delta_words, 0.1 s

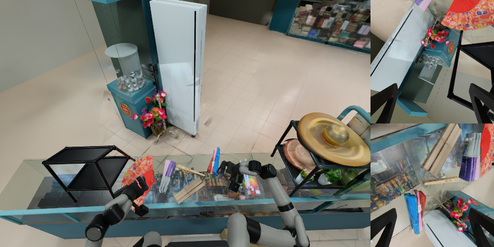R 205 906 448, -49 86 15, -83 -52 23, 89. L -237 773 344, 0 62 78, -83 43 -34, 89. Camera 1166, -1 73 68, 100 1 0

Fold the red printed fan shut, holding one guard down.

R left 9 down 10 near 3 tipnear 3 ccw 2 tipright 1
